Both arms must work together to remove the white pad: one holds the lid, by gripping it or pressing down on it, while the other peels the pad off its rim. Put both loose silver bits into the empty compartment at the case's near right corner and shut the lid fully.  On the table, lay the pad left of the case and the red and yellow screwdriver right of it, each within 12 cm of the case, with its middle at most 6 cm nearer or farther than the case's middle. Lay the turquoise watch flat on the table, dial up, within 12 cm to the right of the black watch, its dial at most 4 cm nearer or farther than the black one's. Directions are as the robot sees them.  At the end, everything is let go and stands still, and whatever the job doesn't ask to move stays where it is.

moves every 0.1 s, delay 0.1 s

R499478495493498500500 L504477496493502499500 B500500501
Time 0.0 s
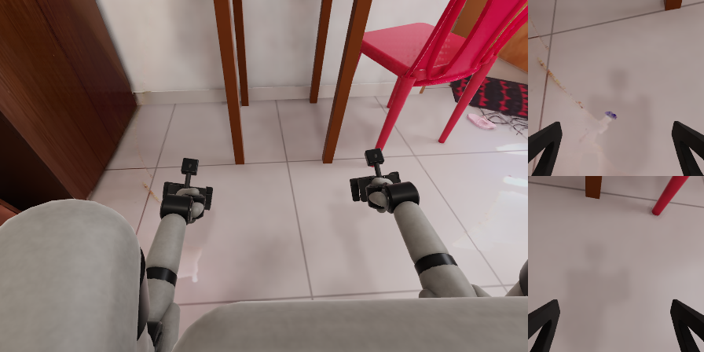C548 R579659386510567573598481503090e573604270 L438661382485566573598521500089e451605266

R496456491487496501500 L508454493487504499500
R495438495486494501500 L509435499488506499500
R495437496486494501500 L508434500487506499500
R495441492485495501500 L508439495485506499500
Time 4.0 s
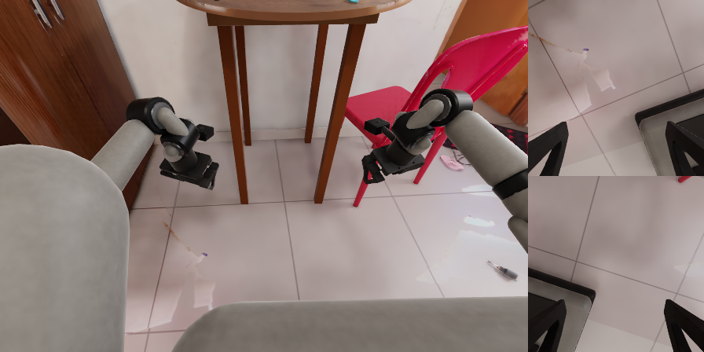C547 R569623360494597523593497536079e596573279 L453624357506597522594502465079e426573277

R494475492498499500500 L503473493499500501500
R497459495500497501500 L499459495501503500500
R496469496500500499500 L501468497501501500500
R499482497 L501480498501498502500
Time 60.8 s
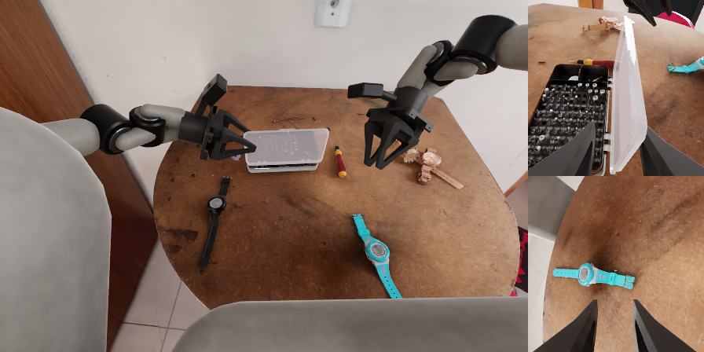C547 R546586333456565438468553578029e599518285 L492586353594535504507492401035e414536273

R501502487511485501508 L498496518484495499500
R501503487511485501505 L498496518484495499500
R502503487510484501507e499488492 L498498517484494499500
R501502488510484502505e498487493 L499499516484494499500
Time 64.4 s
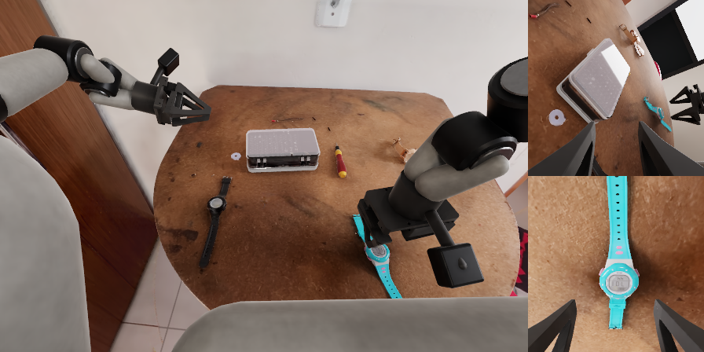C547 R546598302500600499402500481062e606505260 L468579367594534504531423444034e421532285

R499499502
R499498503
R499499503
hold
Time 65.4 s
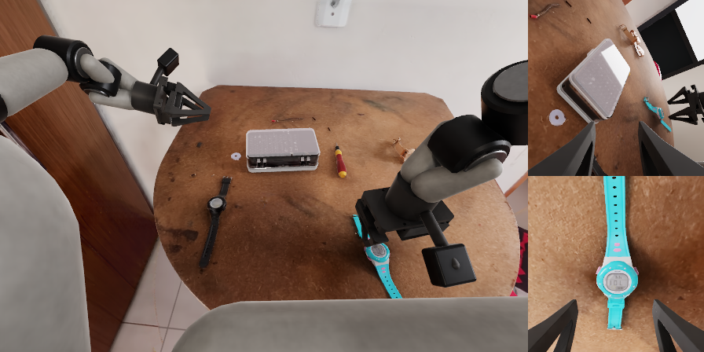C547 R546601304500600501402500482058e606506261 L468579367594534504531423445034e421532285

R499522495
R500513498
R500509498
R500505498500500500495
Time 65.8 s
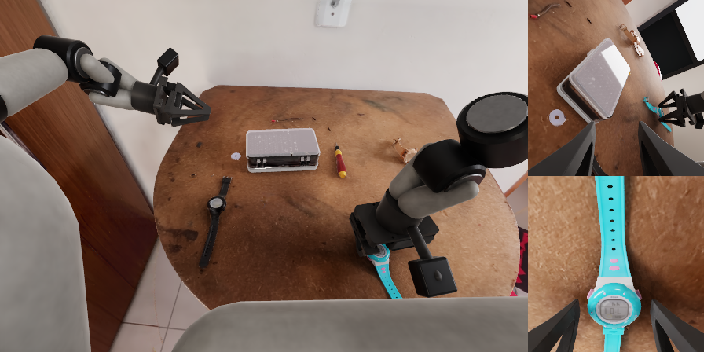C547 R545609304499600500402500482057e606509266 L468579368594534504531423445034e421532285

R500502498500500500495
R500501498499500500490
R500501498499500500490
R500500498500500500490
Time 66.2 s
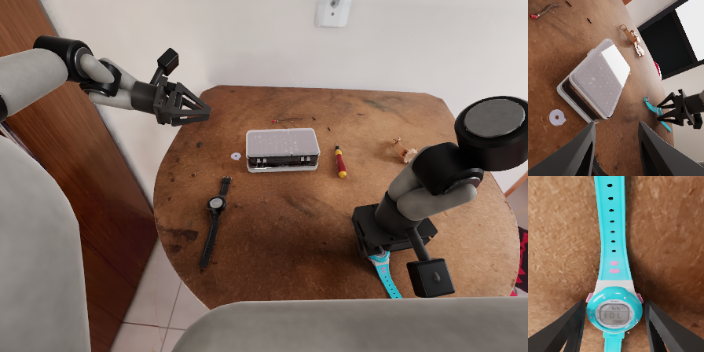C547 R545609304500600501402500482042e606509266 L468579368594534504531423445034e421532285

R500500498500500500490
R500500498499500500490
R500500498499500500490
R501500498500500499495
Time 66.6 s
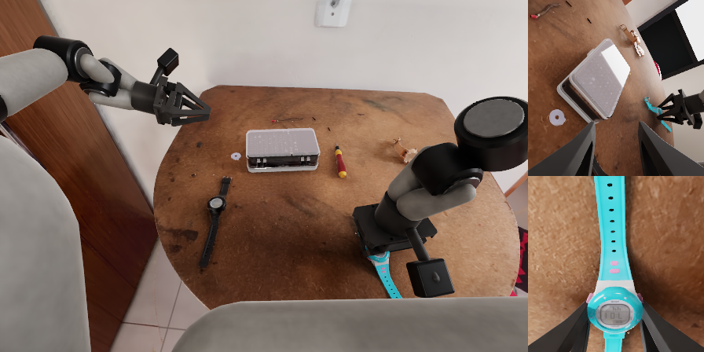C547 R545609304500600501402500482038e606509266 L468579368594534504531423445034e421532285

R501500498500500500495
R500487498500500500495
R500473498499500500505
R502459502
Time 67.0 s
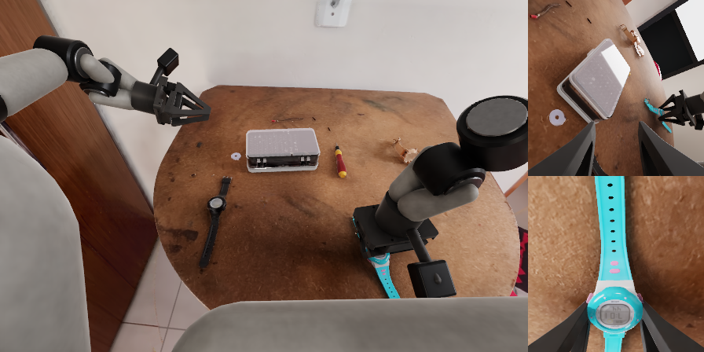C547 R545606301498600497402498482038e606508264 L468579368594534504531423445034e421532285

R503452508503499498500
R503469505503499498500
R502488504
R503498502
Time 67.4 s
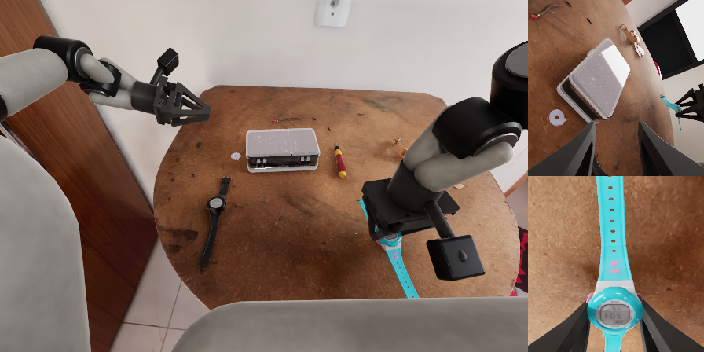C547 R545594303499600500402499482038e605503259 L468579368594534504531423445034e421532285

R503498502
R502498501
R502498501
R502498501
R501498501
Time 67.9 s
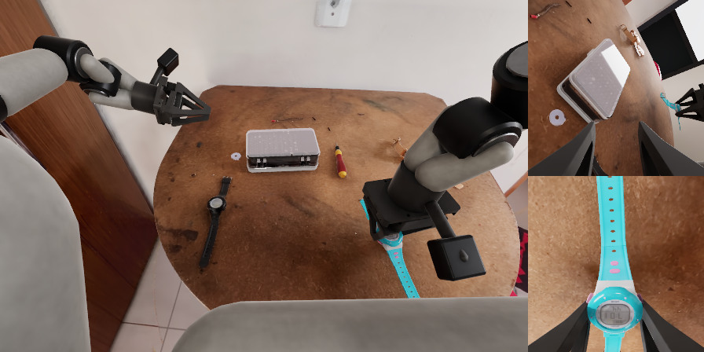C547 R545594303500600500402500482038e605503259 L468579368594534504531423445034e421532285

hold
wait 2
R486497506500502500500
R473495512500504500500
R476496511
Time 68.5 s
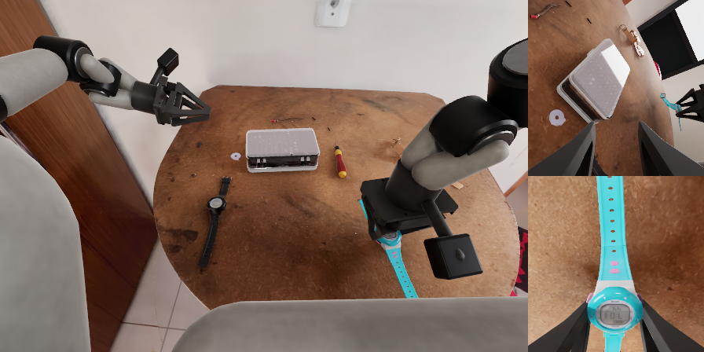C547 R542593304500600500401500484038e604503261 L468579368594534504531423445034e421532285

R477497510500503500500
R472496513500505500500
R464494515500504501500
R465495514500504501500
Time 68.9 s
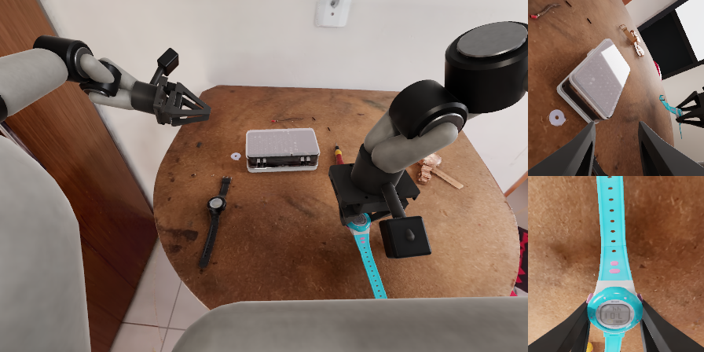C547 R532591309500600500401500489038e600503270 L468579368594534504531423445034e421532285

R465496514500505500500
R465496514500505500500
R465496513500504500500
R465496513500505500500
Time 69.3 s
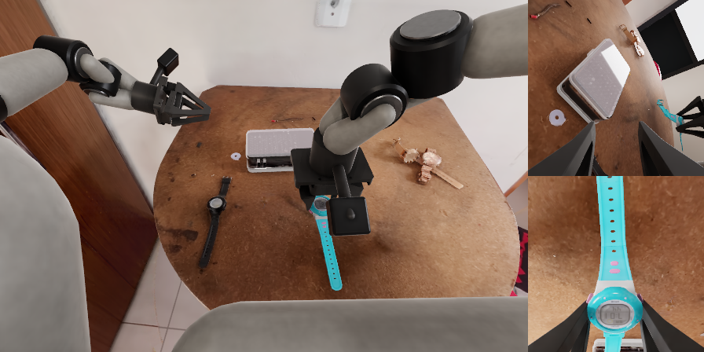C547 R518589314500600501400500495038e593504281 L468579368594534504531423445034e421532285

R465495513500505500500
R465495513499504501500
R465496513499504501500
R465497513500505500500
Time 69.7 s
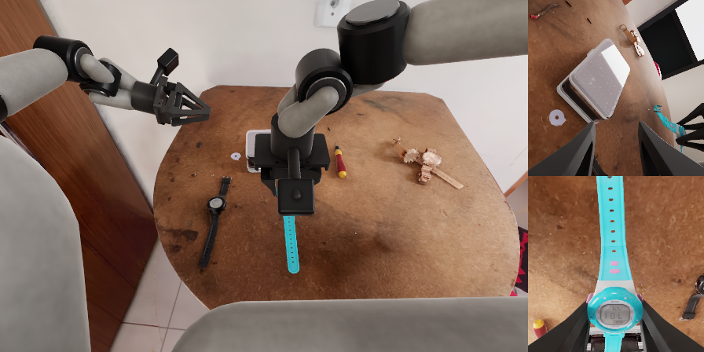C547 R505587320500600500400500502038e585506290 L468579368594534504531423445034e421532285

R466505511500505500500
R466514511499505500500e476519523
R475515508499504500500e481519519
R485523503
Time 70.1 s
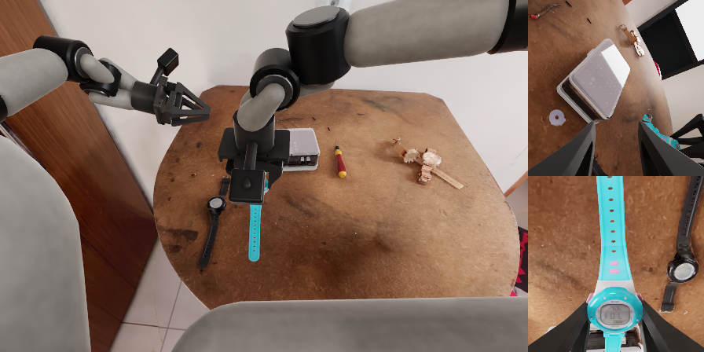C547 R491590325500600500400500509038e575512298 L468579368594534504531423445034e421532285

R495531500
R498537500
R497534498
R495530500
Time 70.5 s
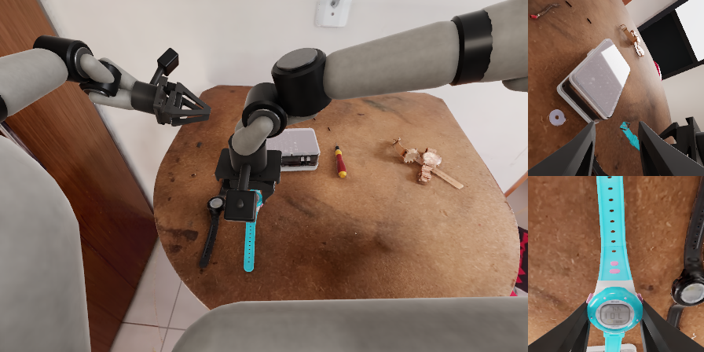C547 R491601325501600500400501509038e572517302 L468579368594534504531423445034e421532285

R496521500
R498514500
R497505501500500502517
R497502501501501501517
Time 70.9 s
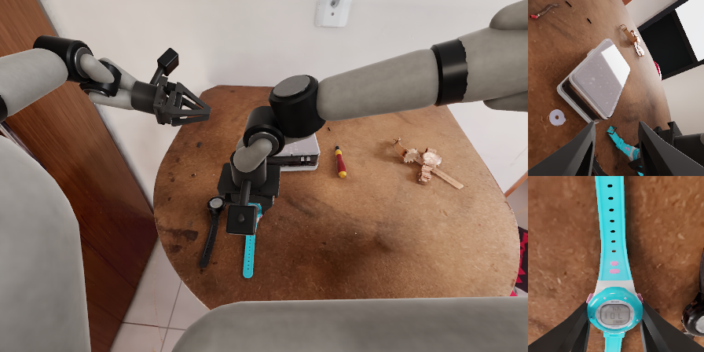C547 R491608325501600500400501509041e571521303 L468579368594534504531423445034e421532285

R497501500500501501511
R497501500
R498501500
R498501500
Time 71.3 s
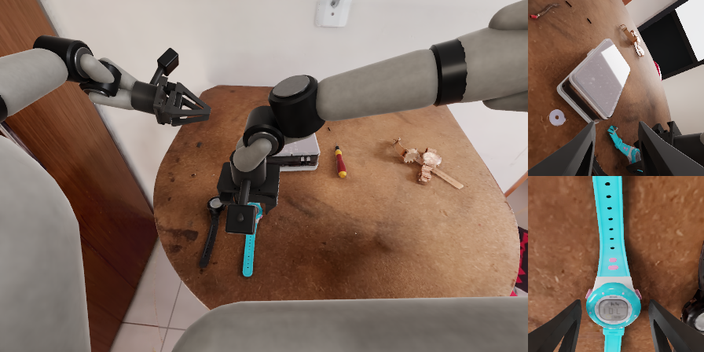C547 R491608325501600500400501510054e571521303 L468579368594534504531423445034e421532285

R499482500
R502464499
R515449500
R529447500
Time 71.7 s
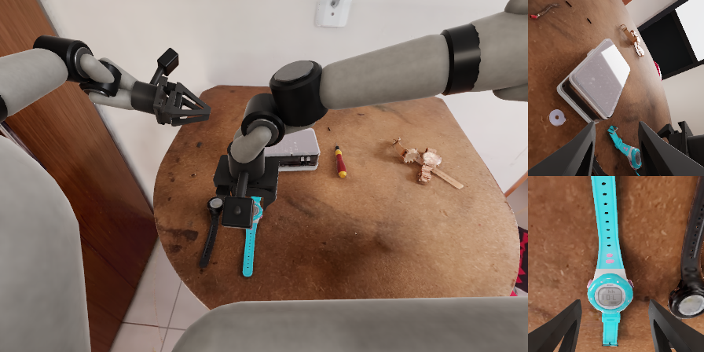C547 R490600324499600499400499510054e573518301 L468579368594534504531423445034e421532285

R541453498
R544454498
R546455497e536479463
R545456497e533482461
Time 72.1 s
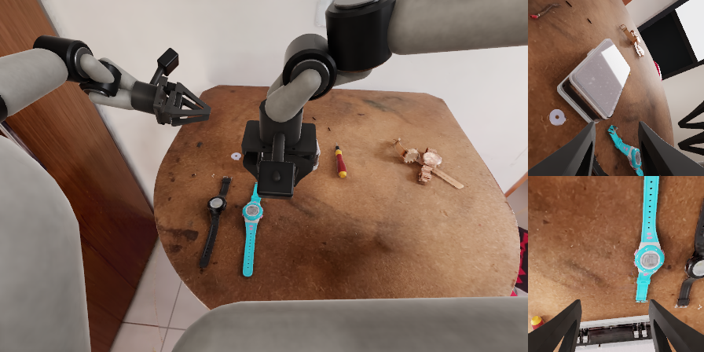C547 R505582323499600499400499509054e585507290 L468579368594534504531423445034e421532285

R528474499
R512491500
R501498498
R501499498
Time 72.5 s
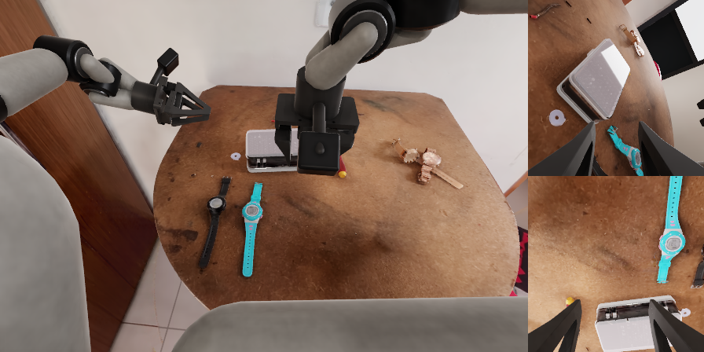C547 R514573323499600500401499511054e592503282 L468579368594534504531423445034e421532285

R501499499
R501498499
R501499499
hold
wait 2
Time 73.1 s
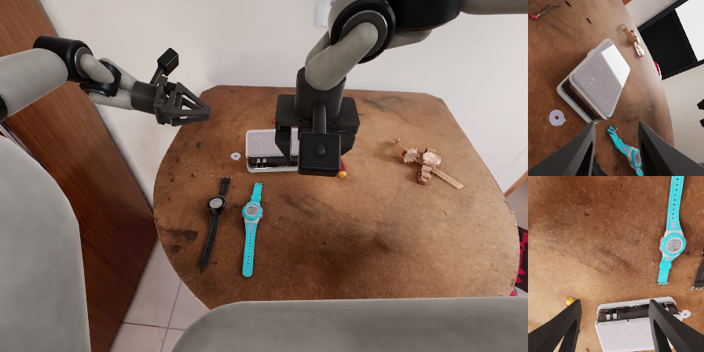C547 R514573322500600500401500510054e592503282 L468579368594534504531423445034e421532285

hold
hold
hold
hold
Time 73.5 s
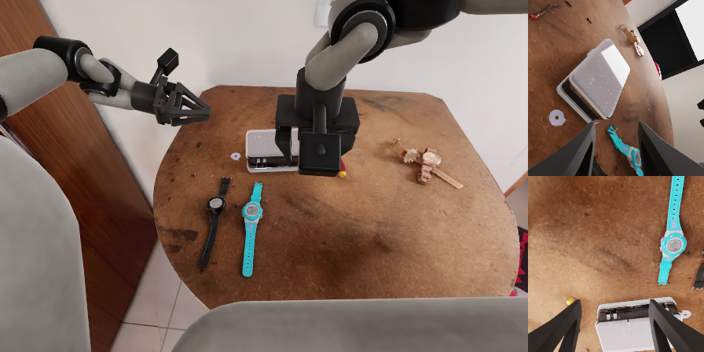C547 R514573322500600500401500510054e592503282 L468579368594534504531423445034e421532285

hold
hold
hold
hold
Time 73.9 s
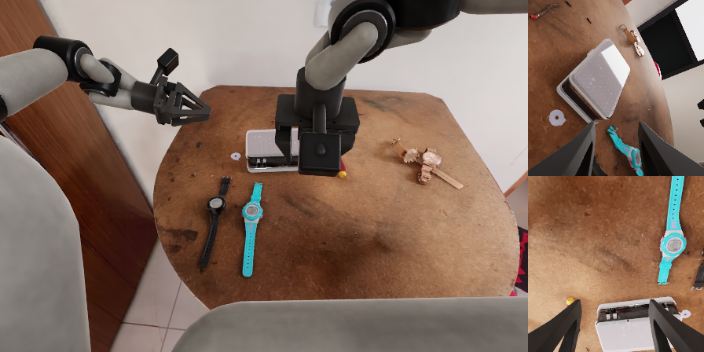C547 R514573322500600500401500510054e592503282 L468579368594534504531423445034e421532285

hold
hold
hold
hold
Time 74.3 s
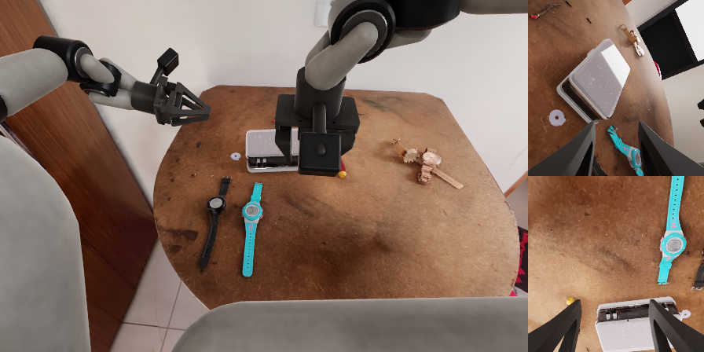C547 R514573322500600500401500510054e592503282 L468579368594534504531423445034e421532285

done
